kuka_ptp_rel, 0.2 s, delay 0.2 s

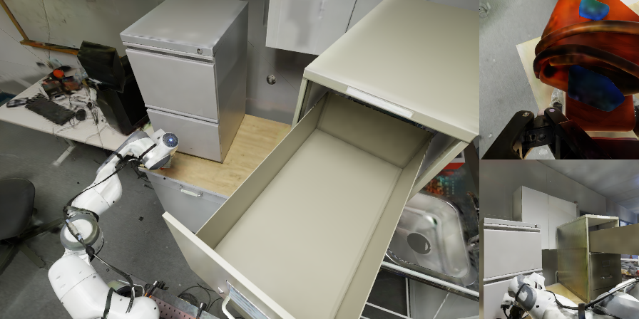R joints -110 -72 99 -82 105 100 95, 708 391 71, 18 52 -83, 95 -32 0, 57. Camera 96 -345 1110, 58 25 -77, 40 -92 0

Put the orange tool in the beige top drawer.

PTP_REL {A1 0.35, A2 2.49, A3 -1.87, A4 -1.81, A5 -1.10, A6 -3.82, A7 -9.07}
GRIP(16.7)
